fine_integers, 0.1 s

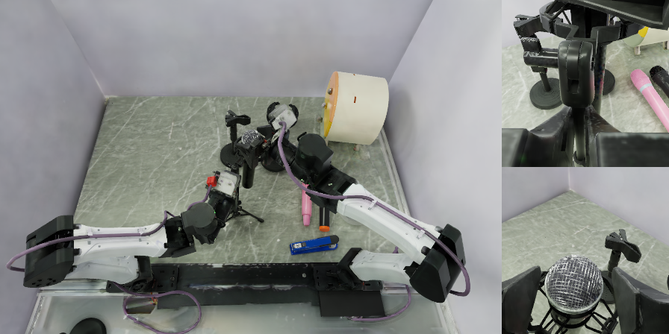R 287 -11 333, 69 72 -2, 72 -69 0, 74. L 218 26 243, 92 -40 2, -39 -92 -1, 9. Camera -183 7 961, 52 -2 -86, -1 -100 2
28730,-1068,33318,-17692,-7512,-17327,7367,21848,2552,24269,19772,-4175,20231,872

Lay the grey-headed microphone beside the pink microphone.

28703,-1088,33337,-17677,-7528,-17321,3396,21848,2552,24270,19801,-4193,20213,0
